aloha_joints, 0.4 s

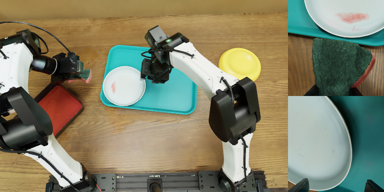R joints 29 125 105 -61 -20 38, 380 26 90, -3 38 -93, -11 -92 -37, 43. L joints 20 120 99 -75 33 111, 393 290 126, 11 -55 -83, -99 -1 -13, 27. Camera 66 35 788, 33 1 -94, -2 -100 -1
[0.343, 2.092, 1.733, -1.304, 0.579, 1.940, 0.29, 0.503, 2.187, 1.825, -1.058, -0.356, 0.655, 0.46]

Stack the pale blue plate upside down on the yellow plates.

[0.343, 2.092, 1.733, -1.304, 0.579, 1.940, 0.00, 0.506, 2.167, 1.832, -1.055, -0.340, 0.635, 0.47]
